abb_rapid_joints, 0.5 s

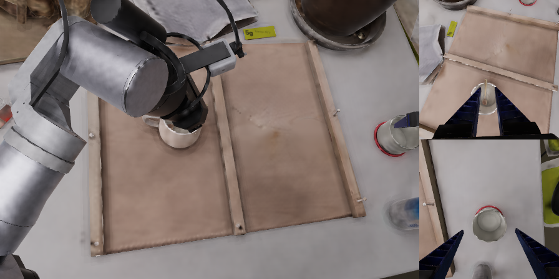R joints -12 -54 1 -98 -51 83 -75, 356 -427 92, 26 -2 -97, -8 -100 0, 103. L joints -36 39 -25 -100 64 73 123, 415 68 144, 20 -56 -80, -95 -32 -2, 30. Camera 163 186 700, 30 -21 -93, -14 -97 18
T_ROB_R: MoveAbsJ [-12.2,-53.8,1.2,-98.0,-51.0,83.5,-75.1], vmax, fine, tool0;
T_ROB_R: g_MoveTo 103.4;
T_ROB_L: MoveAbsJ [-36.1,38.7,-25.2,-99.5,63.7,73.4,123.1], vmax, fine, tool0;
T_ROB_L: g_MoveTo 29.8;

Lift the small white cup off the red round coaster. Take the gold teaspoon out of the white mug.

T_ROB_L: MoveAbsJ [-41.5,36.5,-26.5,-91.9,66.6,75.1,128.7], vmax, fine, tool0;
T_ROB_L: g_MoveTo 30.0;
